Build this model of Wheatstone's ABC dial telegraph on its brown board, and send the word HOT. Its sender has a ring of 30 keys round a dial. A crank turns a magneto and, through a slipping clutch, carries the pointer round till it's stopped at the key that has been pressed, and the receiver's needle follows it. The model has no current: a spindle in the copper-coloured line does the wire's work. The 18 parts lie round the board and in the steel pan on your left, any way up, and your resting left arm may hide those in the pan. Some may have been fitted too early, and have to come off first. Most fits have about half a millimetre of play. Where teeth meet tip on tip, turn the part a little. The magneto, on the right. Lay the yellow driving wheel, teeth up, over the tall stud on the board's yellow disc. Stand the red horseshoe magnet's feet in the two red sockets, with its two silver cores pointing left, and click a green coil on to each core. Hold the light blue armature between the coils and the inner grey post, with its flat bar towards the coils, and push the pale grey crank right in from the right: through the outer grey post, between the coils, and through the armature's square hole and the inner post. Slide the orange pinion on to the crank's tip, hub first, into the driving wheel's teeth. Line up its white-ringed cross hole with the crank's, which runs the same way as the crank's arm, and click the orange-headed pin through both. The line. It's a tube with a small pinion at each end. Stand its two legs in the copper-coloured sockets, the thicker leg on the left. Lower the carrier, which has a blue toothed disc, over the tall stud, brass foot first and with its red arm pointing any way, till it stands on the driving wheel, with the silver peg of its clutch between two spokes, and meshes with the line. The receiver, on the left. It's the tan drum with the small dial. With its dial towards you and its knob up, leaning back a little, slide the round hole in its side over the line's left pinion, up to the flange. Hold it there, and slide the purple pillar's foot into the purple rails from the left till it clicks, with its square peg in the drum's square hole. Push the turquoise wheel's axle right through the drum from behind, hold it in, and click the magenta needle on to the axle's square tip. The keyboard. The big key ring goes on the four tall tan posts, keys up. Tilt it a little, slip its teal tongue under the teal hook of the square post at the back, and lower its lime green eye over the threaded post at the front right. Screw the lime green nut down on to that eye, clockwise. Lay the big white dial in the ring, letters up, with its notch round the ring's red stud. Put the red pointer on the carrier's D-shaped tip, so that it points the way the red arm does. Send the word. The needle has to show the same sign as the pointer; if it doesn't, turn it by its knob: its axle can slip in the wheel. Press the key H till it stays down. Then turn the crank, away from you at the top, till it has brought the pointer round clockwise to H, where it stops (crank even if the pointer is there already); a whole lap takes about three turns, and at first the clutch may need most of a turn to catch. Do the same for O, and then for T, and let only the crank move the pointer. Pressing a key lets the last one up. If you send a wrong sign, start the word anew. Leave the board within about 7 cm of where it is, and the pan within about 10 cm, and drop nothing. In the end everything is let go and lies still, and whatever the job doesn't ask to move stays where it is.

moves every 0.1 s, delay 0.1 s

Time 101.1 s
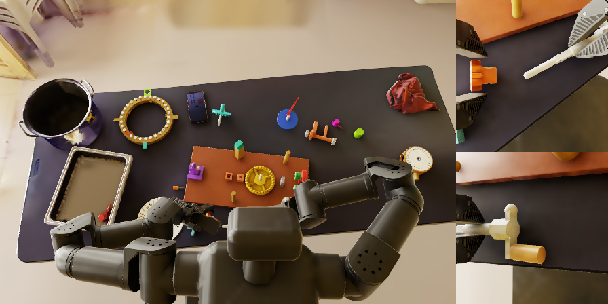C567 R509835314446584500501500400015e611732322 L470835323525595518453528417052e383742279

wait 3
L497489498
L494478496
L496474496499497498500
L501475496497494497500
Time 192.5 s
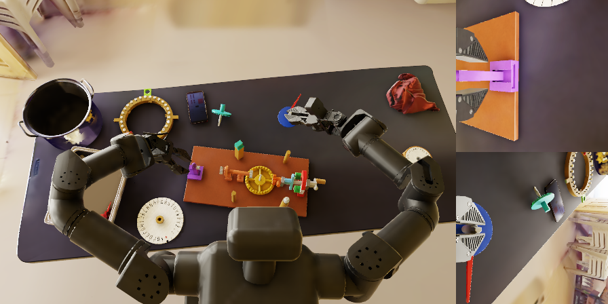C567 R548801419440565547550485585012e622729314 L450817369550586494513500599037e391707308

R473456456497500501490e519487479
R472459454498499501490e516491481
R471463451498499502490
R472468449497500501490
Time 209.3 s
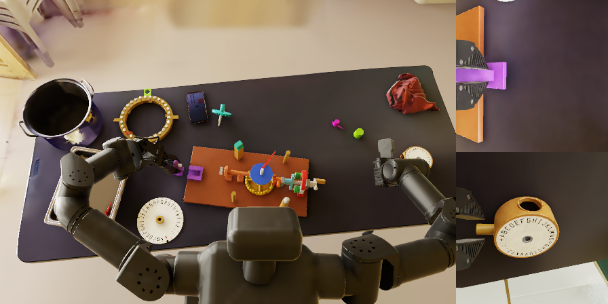C567 R674827363571568515570430488028e635733291 L439828371549587494513500599016e392714310

R514514501
R512512501
R507507501
R502502500
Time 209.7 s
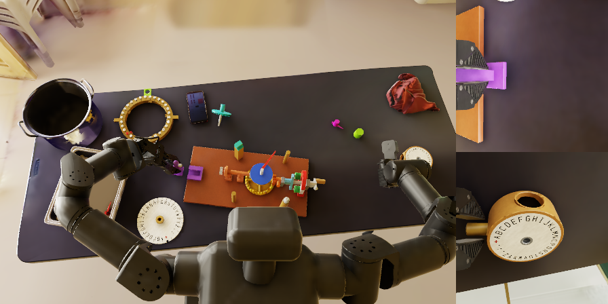C567 R680832364571568515570429488028e634735293 L439828371549587493513500599016e392714310

R500500501500500500472
R500499500500500500472
R500500500500500500481
R500500500500500500483
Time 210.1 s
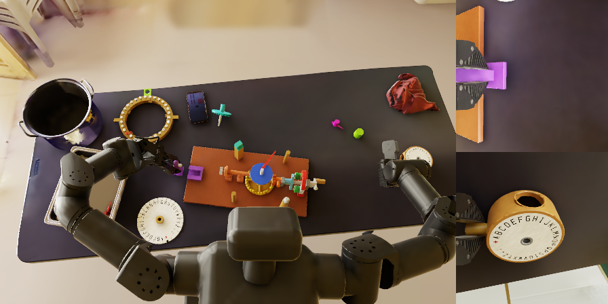C567 R680833364572568515570429488018e633735293 L440828371549587493513500599016e392714310

R500500500500500500483
R500500500500500500483
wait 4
R500487500
R500475500
R492461514504494496490
R481454525508487494490
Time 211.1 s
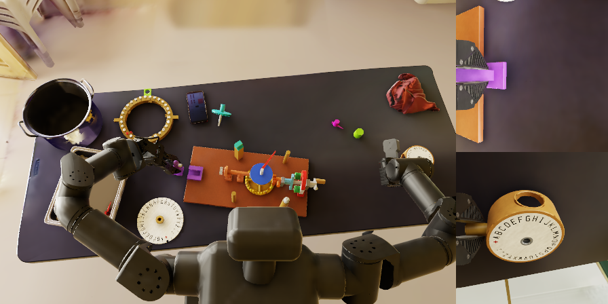C567 R679827364572568516569429490018e635733291 L440828371549587493513500599016e392714310

R463458530507481495490
R456460530504479495490
R447466527501477497490
R445468525499476498490
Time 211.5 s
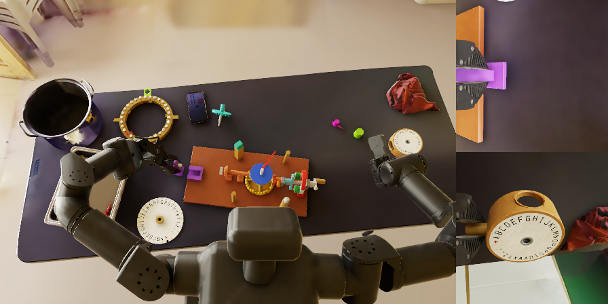C567 R663811375568561540566425503018e639726287 L440828371549587493513500599016e392714310

R442472521497475498490
R439473519497475498490
R437475516496475498490
R437476515496474497490
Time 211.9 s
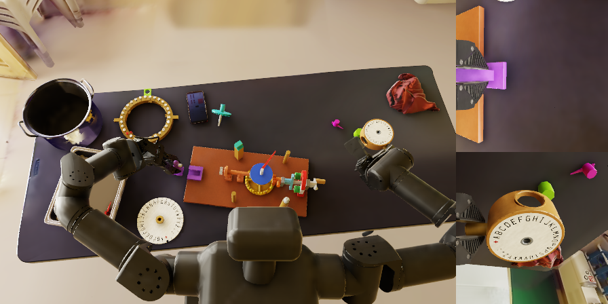C567 R638801382552563558557424531018e640723286 L440828371549587493513500599016e392714310

R435478514497473497490e499503501
R433481512497472497490e499505502
R432485508498472496490
R432486506499472495490
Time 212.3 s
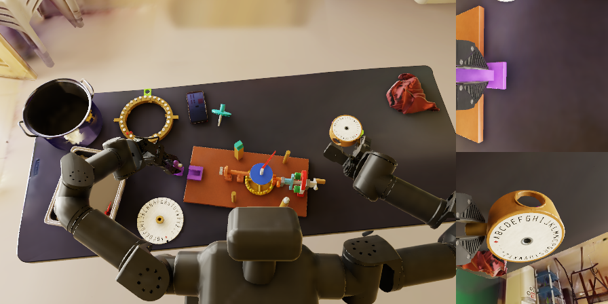C567 R612793387529564571536424554018e639723287 L440828371549587493513500599016e392714310

R431487504500472494490
R431487504501472493490
R431490502502471492490
R432490502504471492490
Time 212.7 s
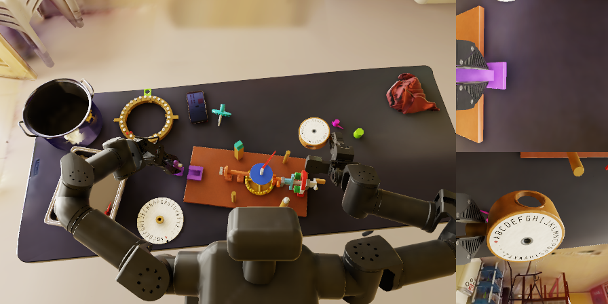C567 R584788388505562578503422562018e639723289 L440828371549587493513500599016e392714310

R434492500506473491490
R435492500508474491490
R435494499508474490490
R436493499510475489490e491515514
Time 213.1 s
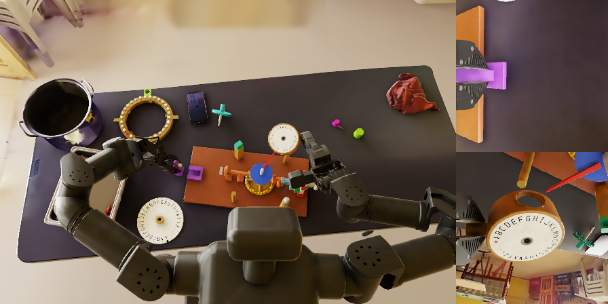C567 R556784388480555581469418548018e636725293 L440828371549587493513500599016e392714310

R436492499512476488490e488518517
R437496497512477488490
R436495497514477488490
R436494497515478488490
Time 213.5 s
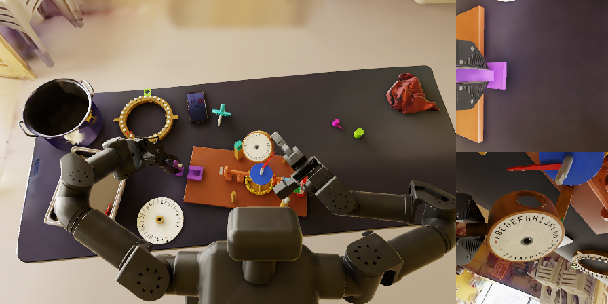C567 R529781386460546579443420517018e631731301 L440828371549587493513500599016e392714310

R436494496516480487490
R435493495517481486490e472515529
R434494493517481485490e468514530
R435494492517483484490
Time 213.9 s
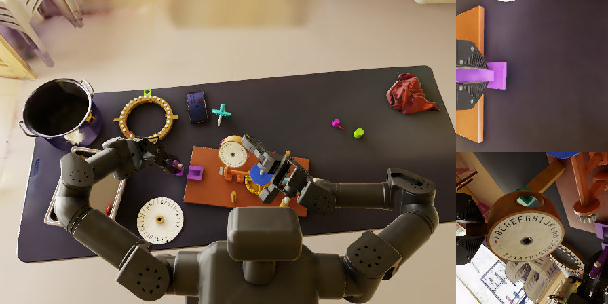C567 R503779383445537575428434479018e620735313 L440828371549587493513500599016e392714310

R434493490517484482490
R432492488516484481490
R439492488512487481490
R446493488509489481490e452486530
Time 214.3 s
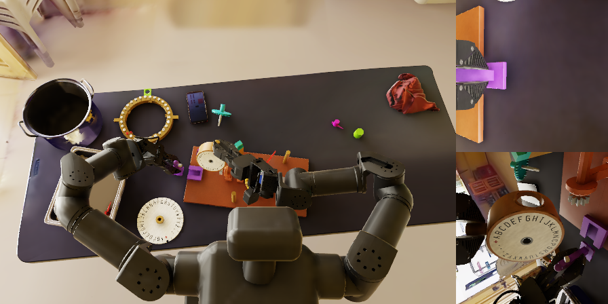C567 R477779377439537570421463450018e603735326 L440828371549587493513500599016e392714310

R461493490505493486490e464489520
R475491495503496492490
R488494499502498496490
R496495501
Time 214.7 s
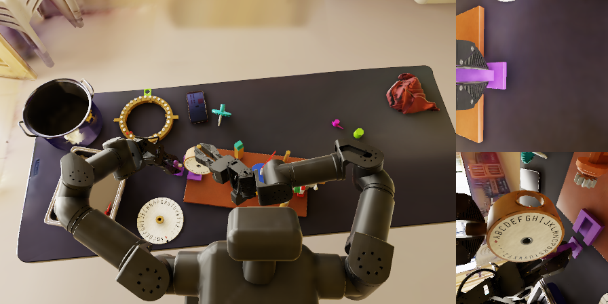C567 R463778373440544567421481441018e589731334 L440828371549587493513500599016e392714310

R499497501
R499498501
R499498501
R499498501
R499498501
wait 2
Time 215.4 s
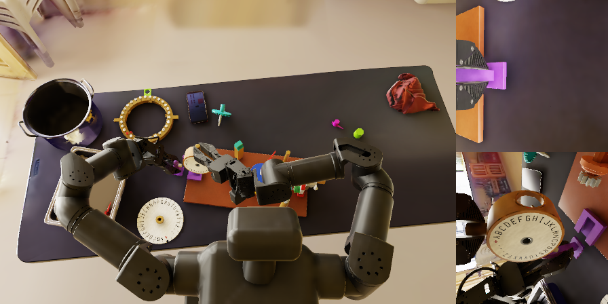C567 R463777373440544567421482441018e588730334 L440828371549587493513500599016e392714310

hold
R501510500
R503521499
R505536497
R506541497498500500490
R507539497
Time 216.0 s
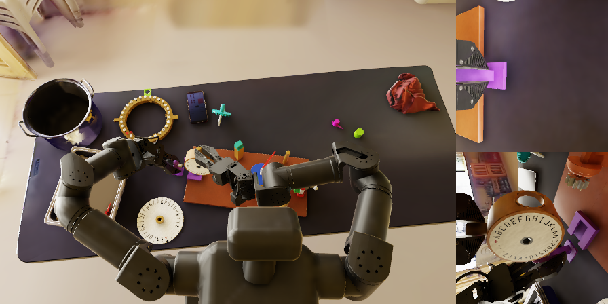C567 R464785373439543567422482441018e589734333 L440828371549587493513500599016e392714310

R507533497
R506526498
R505522499
R503513499
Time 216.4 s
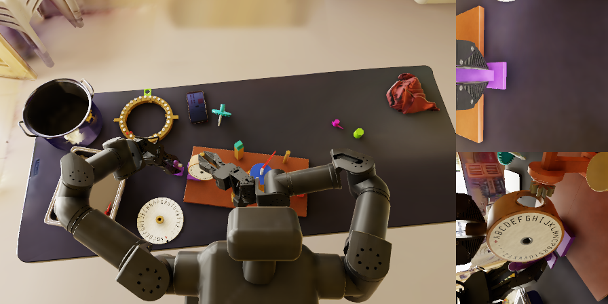C567 R466797373439543567422481441018e589740331 L440828371549587493513500599016e392714310

R502506499
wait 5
R501501499
R501501498501501500490
hold
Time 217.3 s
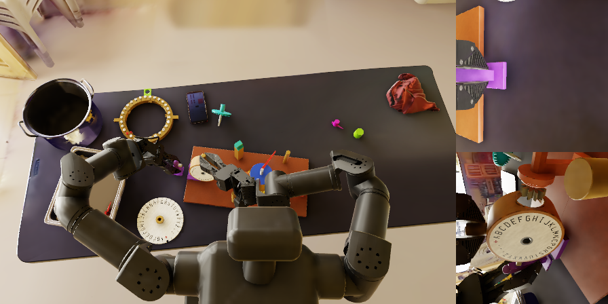C567 R466799373440543567421481441018e589741330 L440828371549587493513500599016e392714310

R500501498
R501499499
R502499499
R504500500
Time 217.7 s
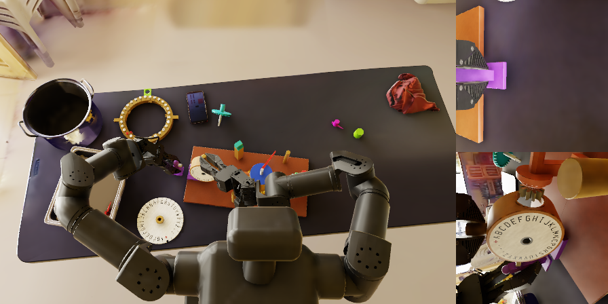C567 R467799372440543567421481441018e589742330 L440828371549587493513500599016e392714310

R505500500
R504499500
R503499500
R503499500
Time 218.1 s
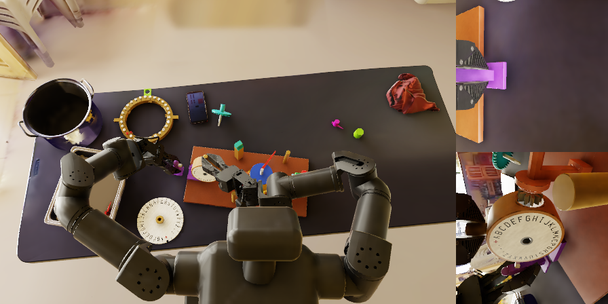C567 R468800372440543567421482442018e590741329 L440828371549587493513500599016e392714310

R504499500
R505499500
R503499500
R503499500
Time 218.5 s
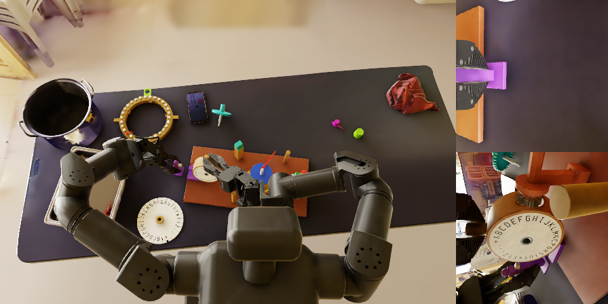C567 R470800372440543567421482441018e592741329 L440828371549587493513500599016e392714310

R504499500
R505499500
R504499500
R502499500
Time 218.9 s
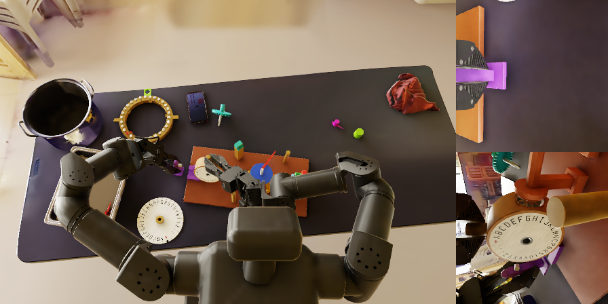C567 R471800372440543567421482442018e593741329 L440828371549587493513500599016e392714310

R503499500
R504499500
R504499501
R504499500
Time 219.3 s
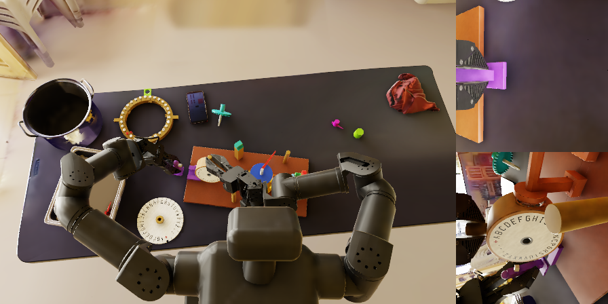C567 R472800371440543567421481441018e594741328 L440828371549587493513500599016e392714310

R503499500
R502499500
R501499501
hold
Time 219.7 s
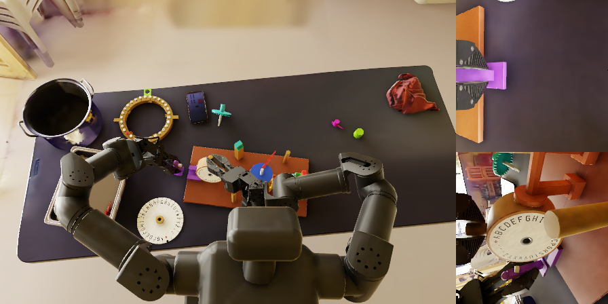C567 R473799371440543567421482441018e595740328 L440828371549587493513500599016e392714310

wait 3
L500500499
L501500498501499501490
hold
hold
L500500501
L502500500
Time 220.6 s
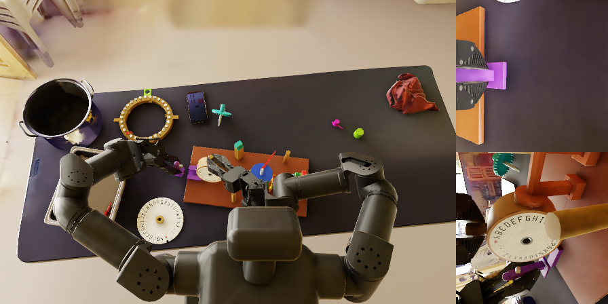C567 R473799372440543567421482441018e595740328 L440829370549587494512500599016e391714309

L505500499
L508500499
L509499499
L510499499
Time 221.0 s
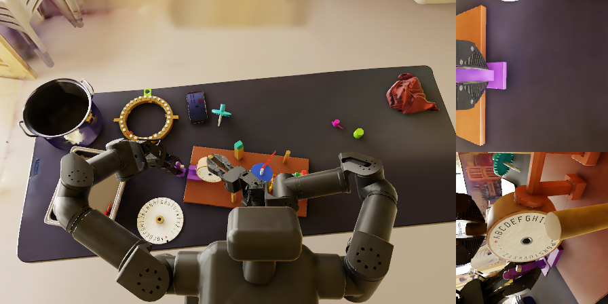C567 R473799372440543567421482441018e595740328 L442829370549587494512500599016e392713310

L510499499
L510499499
L510499500
L510499500
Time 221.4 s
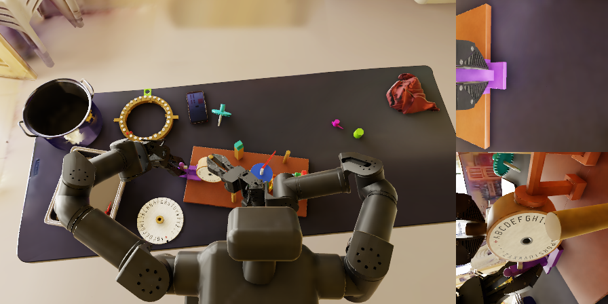C567 R473799372440543567421482441018e595740328 L445829369548587494512500599016e392713311

L513498499
L516497498
L518495497
L521494497500502496490
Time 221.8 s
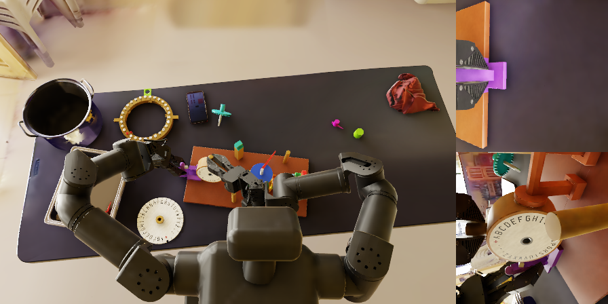C567 R473799372440543567421482441018e595740328 L445830370546589495510500599016e393713311

L523493496500503495490
L526493496500503495490
L527493495500503495490
L528493495500502496490
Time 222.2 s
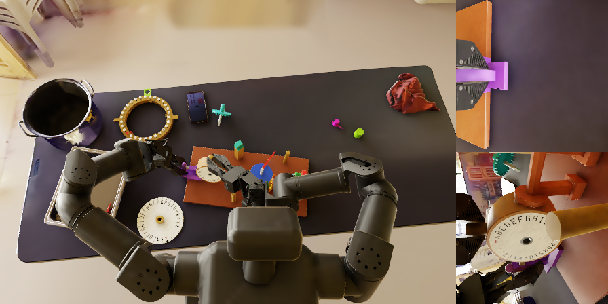C567 R473799372440543567421482441018e595740328 L447830370547588495511500599016e393712312

L524495495499502497490
L525494495499502496490
L522495495500502497490
L521496495500502497490
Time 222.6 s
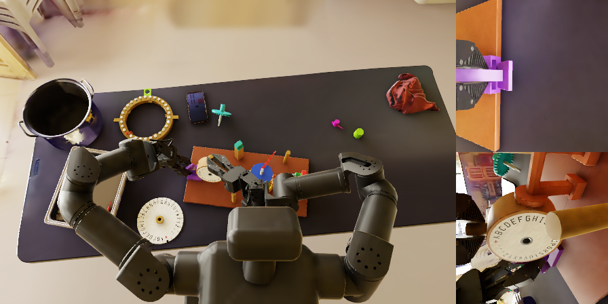C567 R473799372440543567421482441018e595740328 L451829369547588495511500599016e394712313

L523495495500502497490
L524495495500502497490
L524494494500502496490
L525493494499503495490
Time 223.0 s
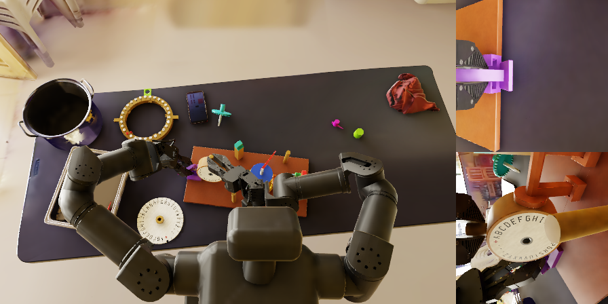C567 R473800372440543568421482442018e595740328 L452830369546589496510500600016e395712314

L500500500500500500490
hold
L503499499
L503499499
L501498499499500494490
L499496499498501488490
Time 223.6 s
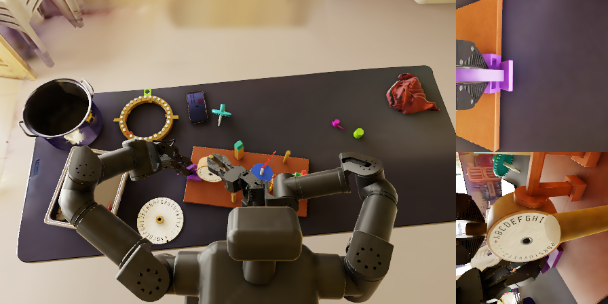C567 R473799372440543568421482442018e595740328 L452830370547588496510500600016e395713314

L498496499498500486490
L498496500498500487490
L498496500498500487490
L497497500498500486490
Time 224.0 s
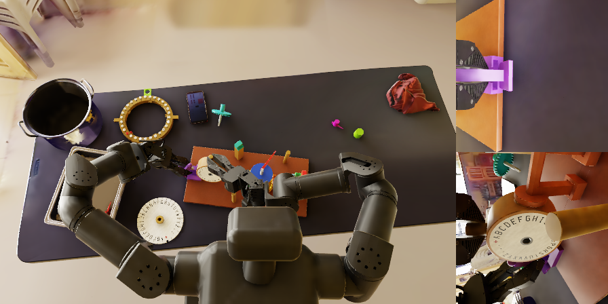C567 R473799372440543567421482441018e595740328 L451828369562578493511500599016e393718311

L497497500498500486490
L497497500498500487490
L497498500498500488490
L496499500498500488490
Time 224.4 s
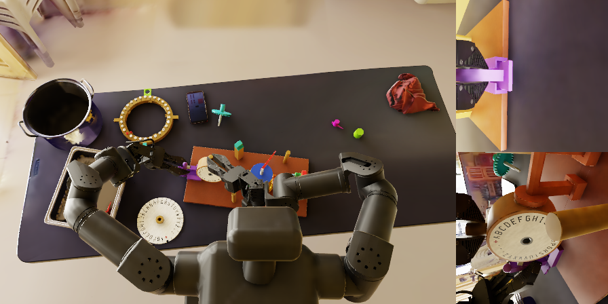C567 R473799372440543567421482441018e595740328 L450826369577563491511500599016e393726310

L499501499499500492490
L504501499500500497490
L508498499500501498490
L509497498
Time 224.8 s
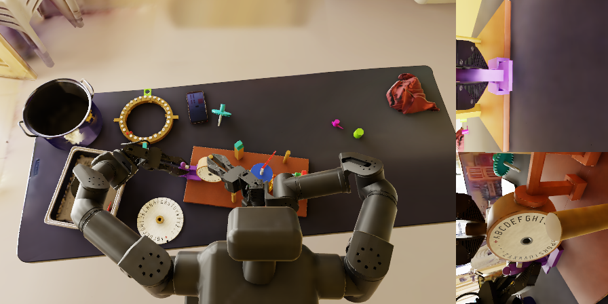C567 R473799372440543567421482441018e595740328 L450826369583556490511500599016e395732310

L508497499
L507497499
L507498499
L507499499500501500490
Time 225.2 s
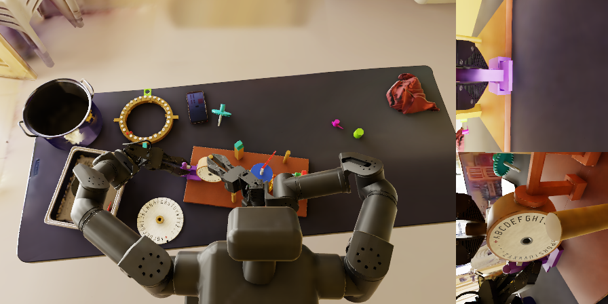C567 R473799372440543567421482441018e595740328 L451826369583556491511500599016e395732311

L510499498
L511499498
L512498498
L515498497
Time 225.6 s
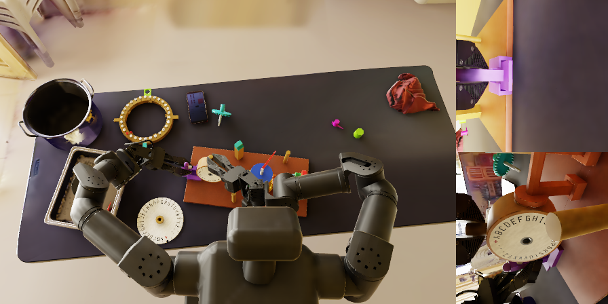C567 R473799372440543567421482441018e595740328 L452826369582557490511500599016e395731311

L518498497
L521498496500501497490
L500500500500500500490
hold
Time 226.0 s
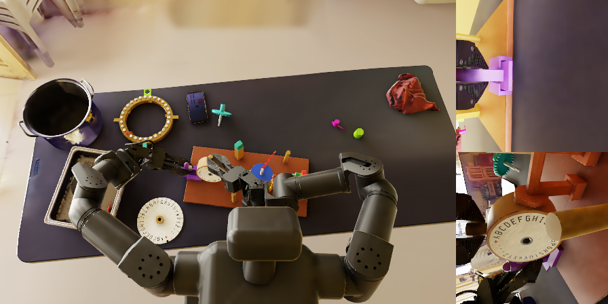C567 R473799372440543567421482441018e595740328 L452826369581558491510500599016e394730310

L502500500
L502500500
L502500500
L501500500500499499490
L500501500500498498490
L503500500
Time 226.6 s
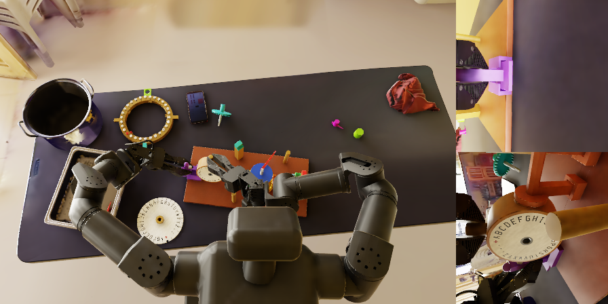C567 R473799372440543567421482441018e595740328 L452826369582557492510500599016e394730310

L506499499500500498490
L507498499
L509497499500501498490
L509497499
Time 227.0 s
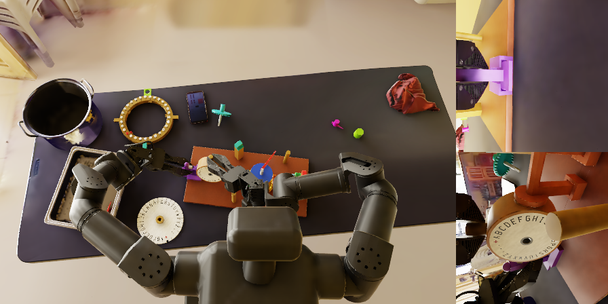C567 R473799372440543567421482441018e595740328 L453826369583556492509500600016e394731310

L510497499
L511498498
L511499498500500500490
L515499498
L518498497
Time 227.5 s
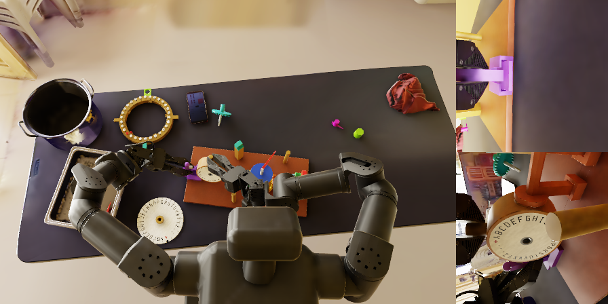C567 R473799372440543567421482441018e595740328 L453826369582557493508500600016e394730310

L500500500500500500490
hold
hold
hold
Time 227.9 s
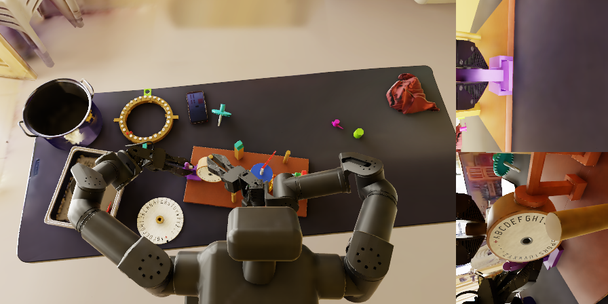C567 R473799372440543567421482441018e595740328 L453826369582557493508500600016e394730310

L502500500
L501500500
L500500500
L503499499
L507498499
L509496498500501498490
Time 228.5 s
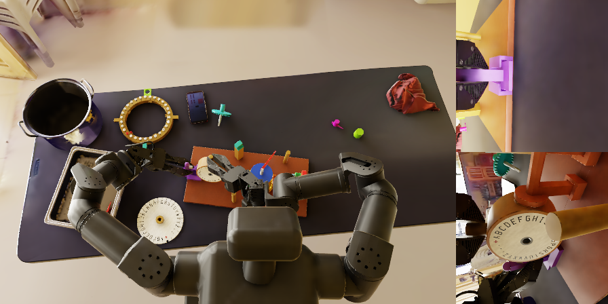C567 R473799372440543567421482441018e595740328 L453826369582557493508500600016e394730310

L512495498500502497490
L513496498500502498490
L514496498
L514497497
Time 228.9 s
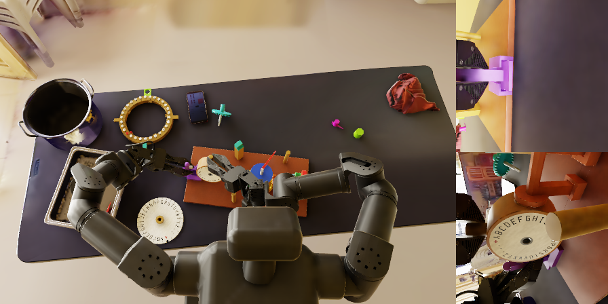C567 R473799372440543567421482441018e595740328 L453826369582557493508501600016e394729310

L515498497501500499490
L518498497
L500500500500500500490
hold
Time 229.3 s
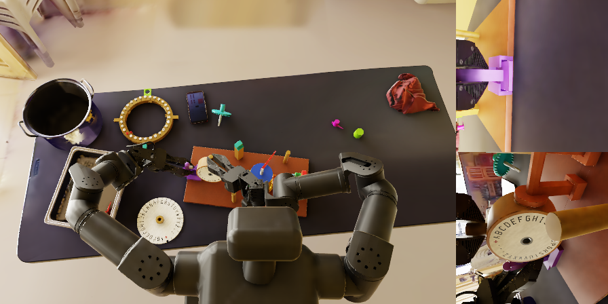C567 R473799372440543567421482441018e595740328 L453826369581559494507500600016e393728309

hold
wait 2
L500499500
L499499500500501498490
L502497500500501497490
